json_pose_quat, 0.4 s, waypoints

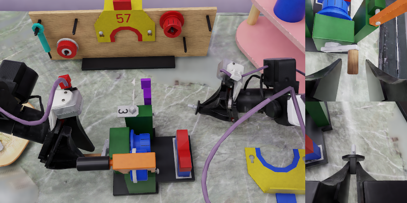R 368 -131 62, 21 92 -32, 98 -22 0, 10. L 215 129 141, -12 -88 -45, -94 -5 35, 44. Camera 5 -10 706, 51 1 -86, 1 -100 -1
{"right": {"position": [0.368, -0.131, 0.062], "rotation": [0.363, -0.633, -0.509, -0.456], "gripper": 0.010}, "left": {"position": [0.215, 0.129, 0.141], "rotation": [0.456, 0.675, -0.519, 0.259], "gripper": 0.044}}

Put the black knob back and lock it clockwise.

{"right": {"position": [0.301, -0.091, 0.129], "rotation": [0.343, -0.587, -0.583, -0.445], "gripper": 0.000}}
